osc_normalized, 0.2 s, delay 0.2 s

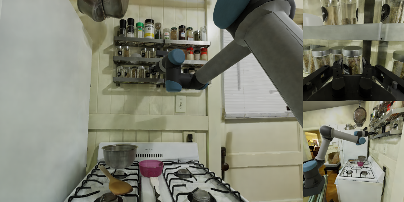R 814 116 545, 100 -5 0, -5 -100 1, 41. Camera -61 502 277, 92 -38 9, -38 -92 1

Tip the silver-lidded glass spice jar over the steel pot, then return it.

[-0.002, -0.003, -0.002, 0.000, 0.000, 0.000, 0.99]
